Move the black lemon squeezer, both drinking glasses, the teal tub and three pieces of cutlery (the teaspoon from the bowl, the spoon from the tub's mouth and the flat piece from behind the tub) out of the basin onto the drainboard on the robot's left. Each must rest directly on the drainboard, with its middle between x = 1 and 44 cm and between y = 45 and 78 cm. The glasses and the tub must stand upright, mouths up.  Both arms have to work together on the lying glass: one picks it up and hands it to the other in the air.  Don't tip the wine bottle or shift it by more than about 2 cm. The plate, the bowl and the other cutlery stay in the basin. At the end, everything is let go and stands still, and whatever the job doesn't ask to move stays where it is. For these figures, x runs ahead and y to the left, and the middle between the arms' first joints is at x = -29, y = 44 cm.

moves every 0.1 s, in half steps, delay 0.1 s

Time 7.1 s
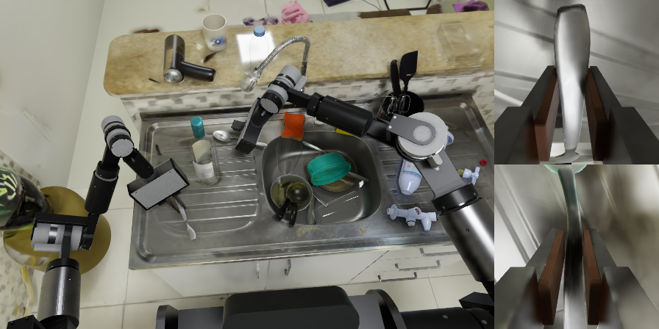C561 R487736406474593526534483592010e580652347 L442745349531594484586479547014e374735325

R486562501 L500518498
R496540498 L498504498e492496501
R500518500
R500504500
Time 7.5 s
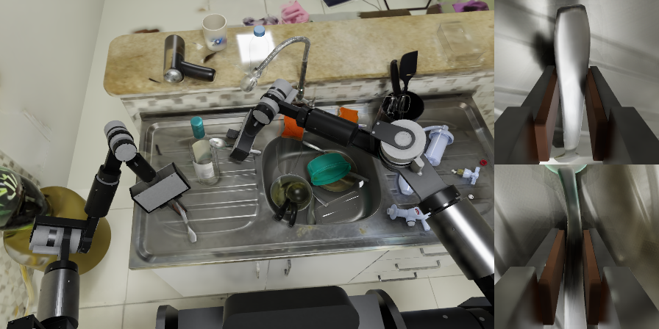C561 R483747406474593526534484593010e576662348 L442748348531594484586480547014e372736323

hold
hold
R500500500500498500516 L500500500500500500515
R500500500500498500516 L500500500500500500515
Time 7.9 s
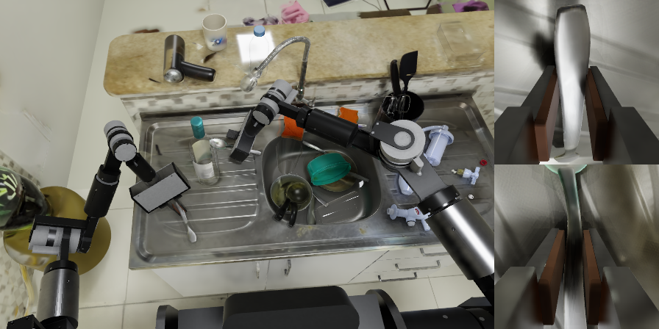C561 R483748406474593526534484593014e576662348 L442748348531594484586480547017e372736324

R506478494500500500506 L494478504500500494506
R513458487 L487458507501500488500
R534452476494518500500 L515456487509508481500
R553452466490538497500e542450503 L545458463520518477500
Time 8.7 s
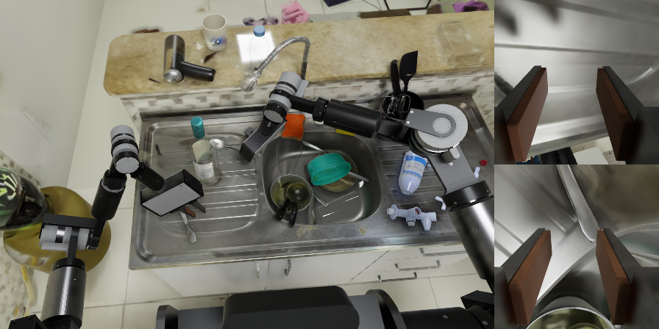C561 R501736394487596524572493569025e587647348 L460737343542591496589460523028e381734327

R575482457486562497540 L614490508529524510540
R575484457486564497540 L614490508529524510540
R575484457486564497527 L616490509529524508520
R575482457484564497510e550482504 L614490508529524508500
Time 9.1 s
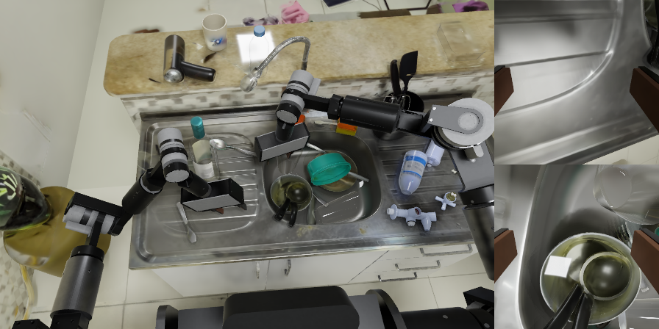C561 R518732384500599516597496526068e595638346 L486736345536593510593464498068e400725334

R575484457484564499500e556486504 L614490508529524510500e579436520
R576484455486564499500 L616492509529524510500e579430516
R578484456486564497500 L606508508522522522500
R576484455484564497500 L593528511515518535500
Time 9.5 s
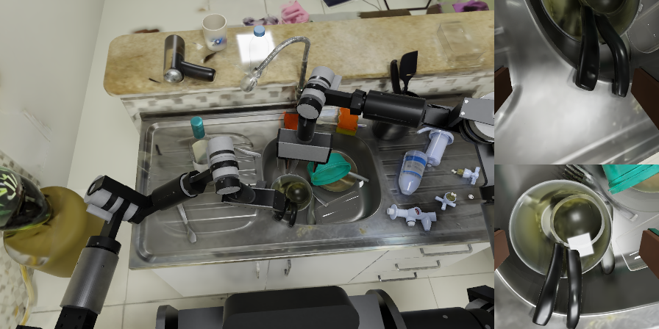C561 R535729374506600502597495475074e607633346 L511735347531592524594476475069e418712337

R573496457484566499500 L568530507510512531500
R569508459484568499500 L538526507504506524500
R561536460484566497500 L520514503501502514500
R551560466484562497500 L504502500
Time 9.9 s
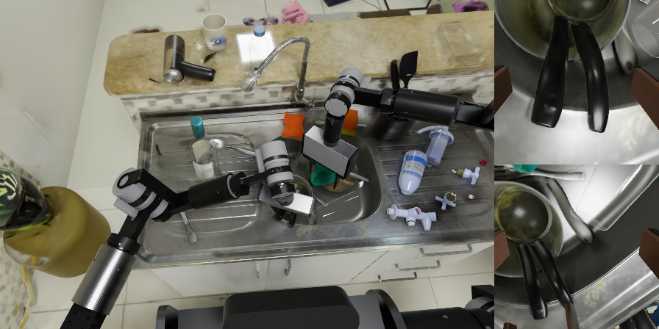C561 R550730365505599487571487431074e620631346 L523740349513595528594497467069e436702335

R538578471486556499500
R528588476488550499500
R519568481490536497500
R513548487492524497500
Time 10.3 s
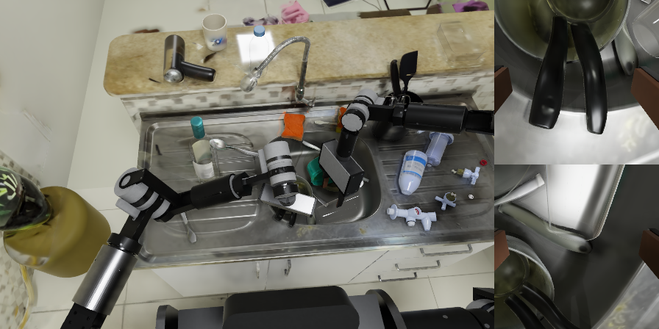C561 R557746359498597476537479410074e629637348 L523740349512595528594498467069e437702335

R506524494496512500500
R502506498
hold
hold
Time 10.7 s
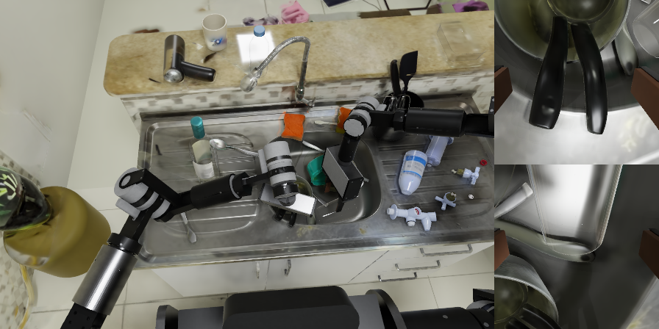C561 R558751358497597474529476407074e630641350 L523741349512595528594498467069e437702335

hold
R500520494 L504518506
R499542490500498500500 L507538513500498500500
R499554486 L507550515
R499558484 L507556517500498500500
R501550486 L505546512e505542484
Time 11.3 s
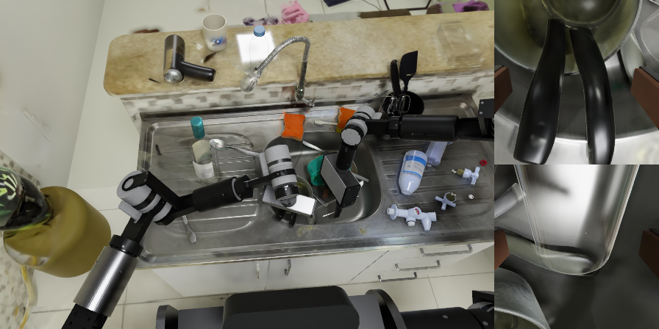C561 R558760356497597474530476407074e629645351 L525749352512595529595497468069e437706334

R501540488 L503534508e507540484
R499536490 L504520502
R499532490 L500504500
R500516494
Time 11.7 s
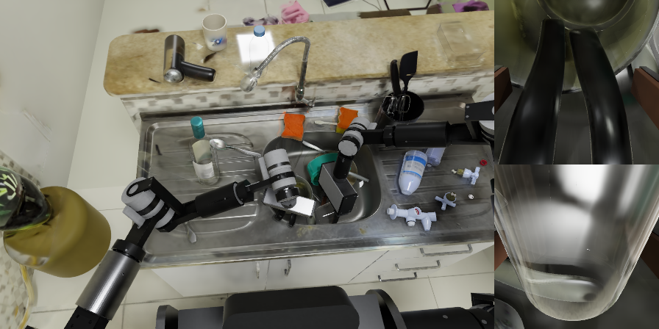C561 R558769353497597474530476408074e627649353 L525755354512595529595498468069e438712332

R500504498 Le504508494
R500500500500498500460 L500500500500500500460e504508494
R500500500500498500460 L502500498500500500460
R500500500500500500460 L500500500500498500460
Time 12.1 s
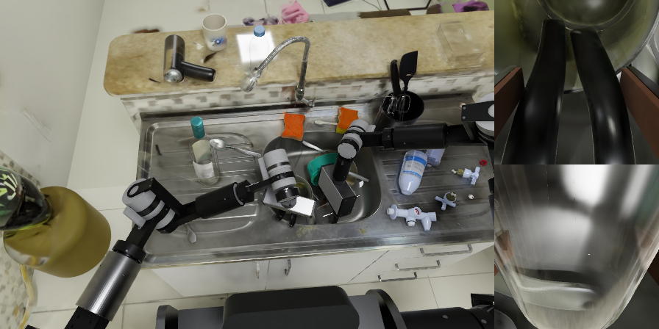C561 R558770353497597474530476408069e627651354 L525755354512595529595498468054e438713331

R500500500500500500460 L500500500500498500460
R500500500500500500460 L500500500500500500460
hold
hold
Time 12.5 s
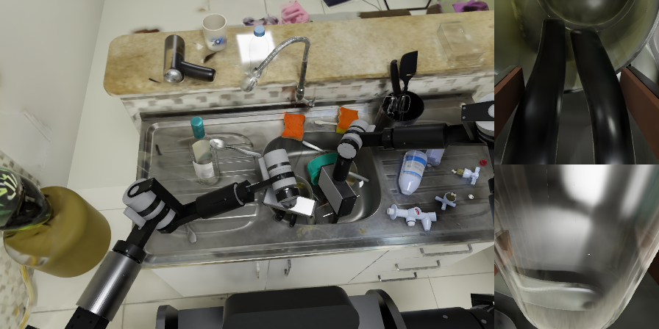C561 R558770353497597474530476408069e627650353 L526755354512595529595498469054e438712331

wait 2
R500480502 L498478498
R500460504 L496456496
R498442506504492502490 L493436491500500496490
R496432506506486502490 L489422485501500492490
R493424508514470505490 L468416476499498482490
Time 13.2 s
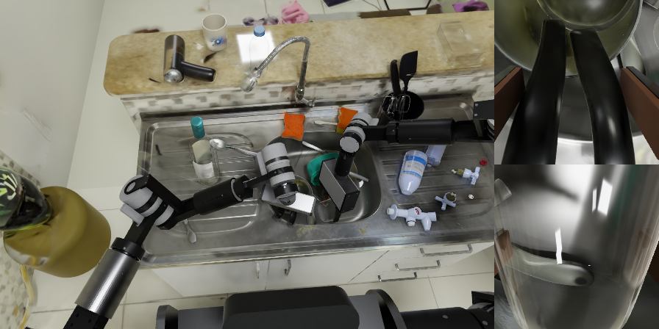C561 R558761353498597475534478409069e628644351 L524744352514595528595496468054e436709333

R491418507521452508490 L448412468498498472490
R485418507525444508490 L420446466494496469490
R483422507527440508490 L398478466490494469490e375554515
R480428504527438508490 L390488468488496467490e363560504
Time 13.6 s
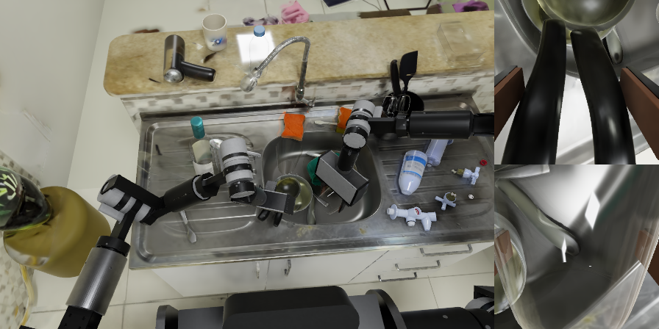C561 R556743355499600491567494426069e629631345 L510730344532591526592476471054e421713336

R476438504527438510490 L390488468490496469490
R472448502529436510490 L384490471490494475490
R472454502529436508490 L386494473492496479490
R466458497529438510490 L379496481495496486490
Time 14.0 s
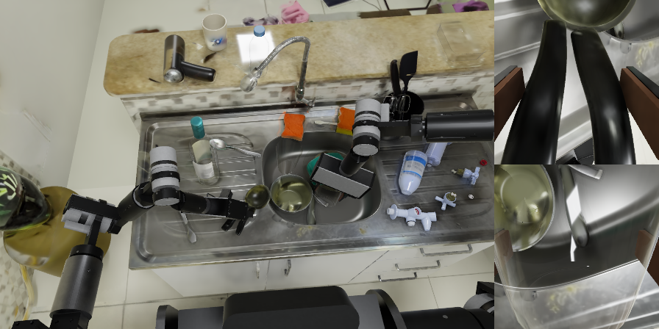C561 R550731355491599511594512468069e633622339 L486727337551584520585454476054e394726333

R464464495529438510490 L374498489496498494490
R460470493531438510490 L374500493
R457476491531440512490 L376500493
R455484487531440512490 L378500493
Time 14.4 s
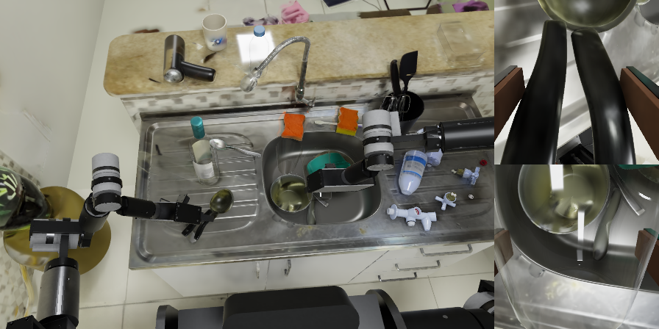C561 R541724354474593526596522519069e638620335 L459726334554582519583450477054e371733324

R451488484531440514490e517498493 L376502495
R449492480531440514490e512502497 L388504524510490503490
R449494480533442514490 L396506554518482503490
R447494480533442514490 L434510583524478506490
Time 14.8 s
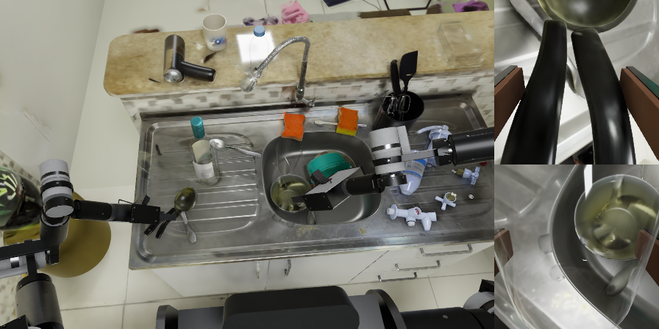C561 R530721351450581530573520566069e642621335 L434727337553581526585452478054e351736313

R449496480533442514490 L468512604529474510490
R451496480531442514490 L482510607531476510490
R453496480531446514490 L488510609531476508490
R465498487523462510490 L490512610531474508490
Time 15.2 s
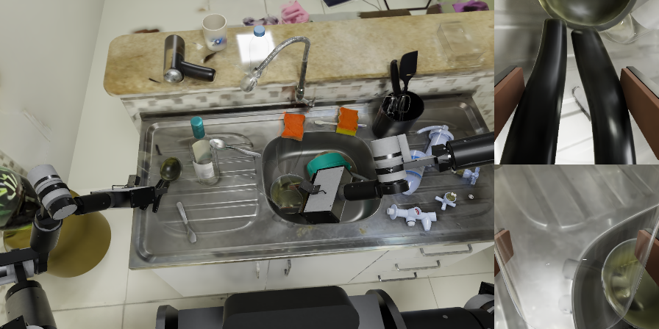C561 R518719346429567521534505594069e644627339 L426728360540575553591462485054e344737308

R477500490514472507490e490502503 L490512610531474510490
R488500495506486502490 L488522601529476518490
L489532595528478526490
L495546572522486534490
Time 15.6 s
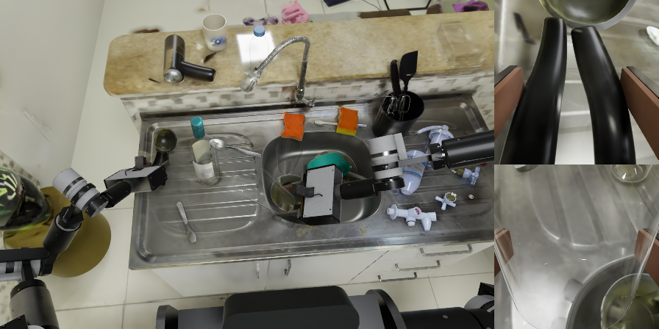C561 R514719344424563515517498599068e644629340 L423732384519562576597475496055e347739308

L499558544511492535490
L500544522505496518490
L502536504
L500520498
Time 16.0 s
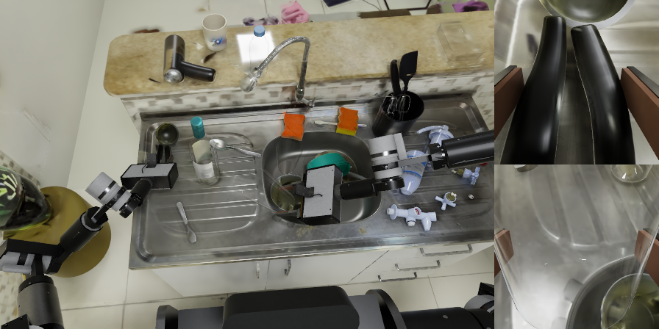C561 R514719344424563515517498599068e643629340 L423742393504558581600493500055e351741310

L498506498
hold
hold
hold
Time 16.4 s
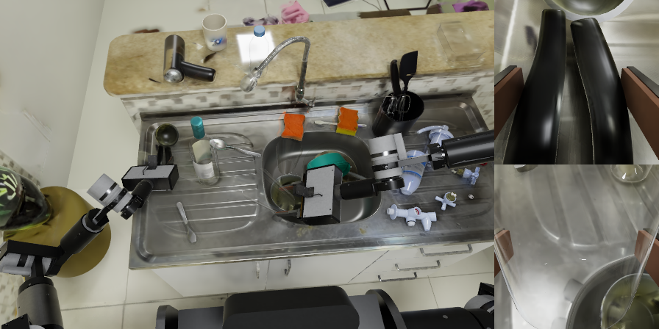C561 R514719344424563515517498599068e643629340 L423744393504558581600493500055e351742309

L500500500500500500517
L500500500500500500517
L499484484494500500511
L498468468488500499500
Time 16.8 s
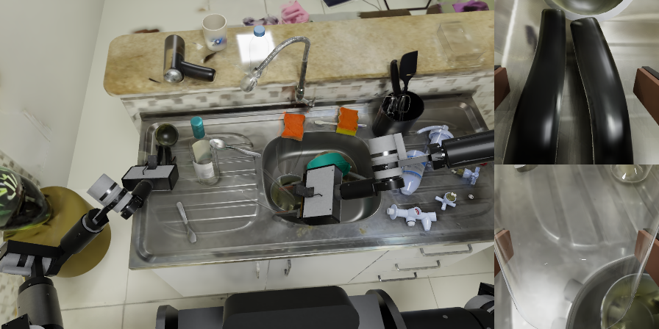C561 R514719344424563515517498599068e643629340 L423743392504559581600493500072e351741309

L504456442481502493500
L510450419475502486500
L519446407473504480500
L529446404472506476500
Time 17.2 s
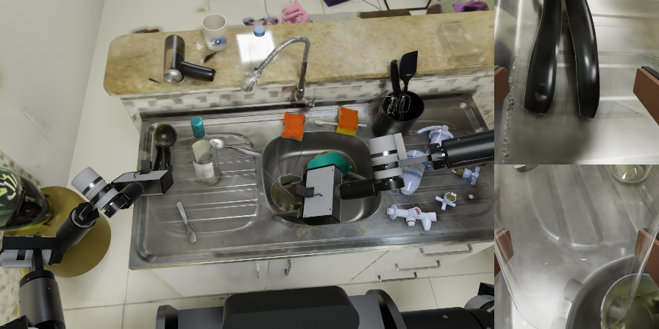C561 R514719344424563515517498599068e643629340 L424735377509572569599486501072e355736316

L554440424476510474462
L577434442480514474462
L588432454482516475484
L593432465484516473500
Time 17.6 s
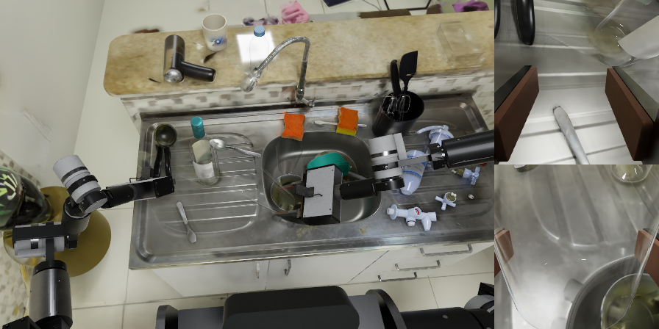C561 R514719344424563515517498599068e643629340 L437722360529580553594467497038e367730325

L597432463484518473500
L597432463484518473500
L597432463484518473500
L597432463486518475500
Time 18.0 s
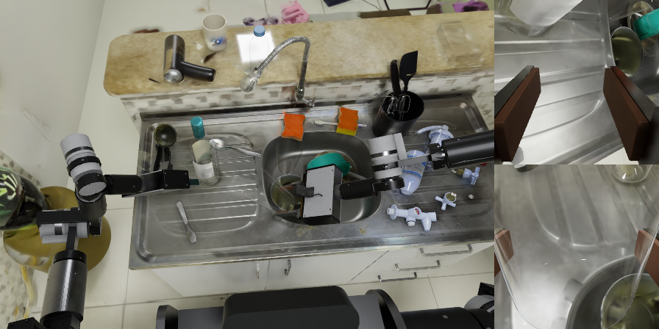C561 R514719344424563515517498599068e643629340 L457707352552577537585448491036e385725332

L593434463486516475500
L589436465484516475500
L569474483489512483500
L550510498495506492500
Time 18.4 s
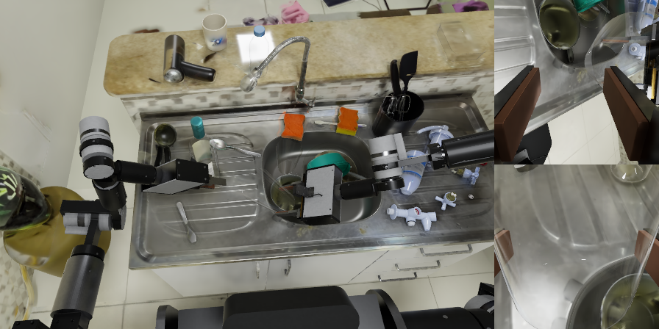C561 R514719344424563515517498599068e643629340 L477694345569569521572432488036e400722335

L524514500
L506504498
Le492498501
Le490498501
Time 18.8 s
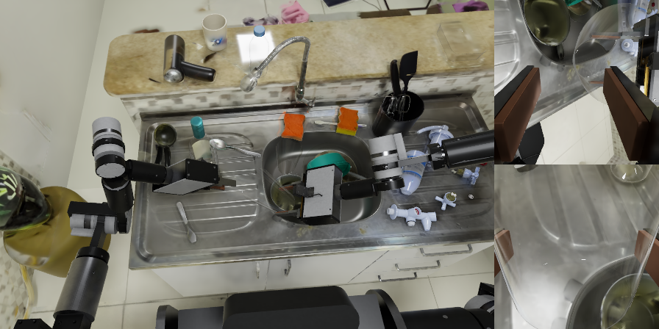C561 R514719344424563515517498599068e643629340 L482696345571568519570430488036e403725334

hold
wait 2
L514512503502496502500
L528524506502492504500
L536532507500494504500
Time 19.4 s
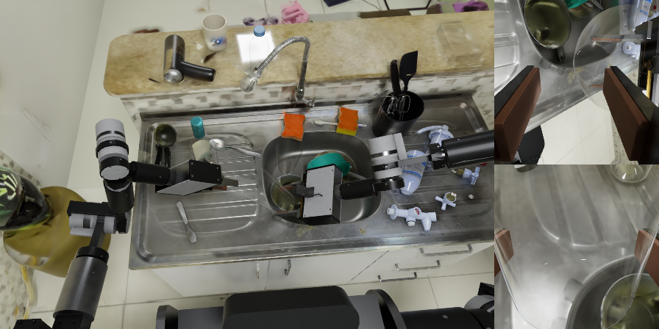C561 R514719344424563515517498599068e643629340 L484698346570569521571431489036e403725333

L542538507502494504500
L532532506
L524524506
L512512505500500500465
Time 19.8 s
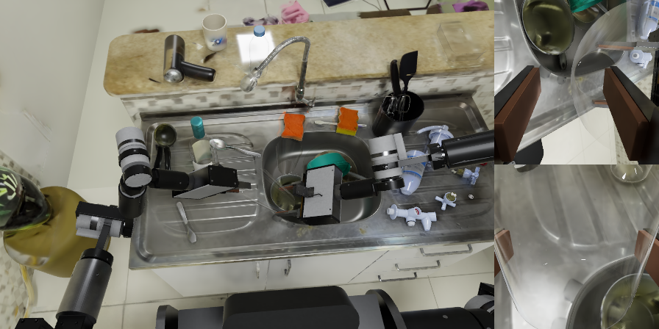C561 R514719344424563515517498599068e643629340 L491704347567570524573432492036e406728332

L502504500500500500465
L500502500500502500488
L500500500500502500495
L500500500500500500495
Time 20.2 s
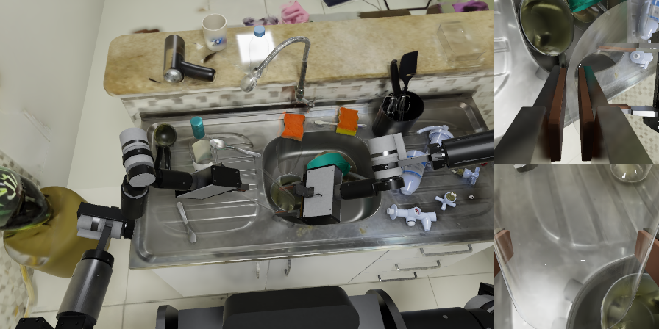C561 R514719344424563515517498598069e643629340 L492705348568570524573432491006e406729331

L500500500500500500495
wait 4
R502500500500500500514
R502500500500500500506
R518486497
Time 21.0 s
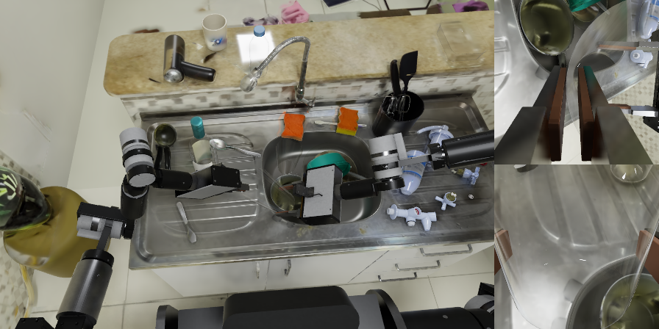C561 R514719344424563515517498599073e644628339 L492705348568570524573432491006e406729331

R535472493
R554462496502502498500
R568456497504502496500e580482450
R573492521520504479500e521438439 L478502500504506504496
